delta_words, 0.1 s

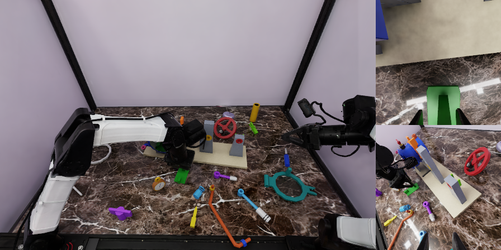R 311 417 429, -75 47 47, 65 38 66, 24. L -38 593 450, 4 97 23, 96 2 -28, 36. Camera 634, -1 65 76, 100 2 0

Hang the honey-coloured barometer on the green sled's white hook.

R right 0 tipaway 0 open 1 L right 2 up 34 near 7 tipright 1 open 1
